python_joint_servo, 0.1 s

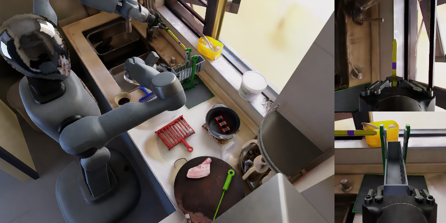R joints 43 83 -87 100 139 20 72, 583 63 389, 79 -1 -62, -2 -100 -1, 50. L joints 97 56 -44 -94 125 -14 -11, 678 318 485, 71 -1 -70, 70 -1 71, 10. Camera 57 -670 1413, 29 45 -84, 84 -54 0
right.servo_j([0.759, 1.442, -1.519, 1.746, 2.429, 0.352, 1.253])
right.gripper.move(0.050)
left.servo_j([1.686, 0.971, -0.767, -1.645, 2.174, -0.239, -0.194])
left.gripper.move(0.010)

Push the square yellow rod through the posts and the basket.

right.servo_j([0.754, 1.448, -1.525, 1.721, 2.427, 0.345, 1.248])
right.gripper.move(0.010)
left.servo_j([1.687, 0.979, -0.775, -1.654, 2.166, -0.252, -0.190])
left.gripper.move(0.000)
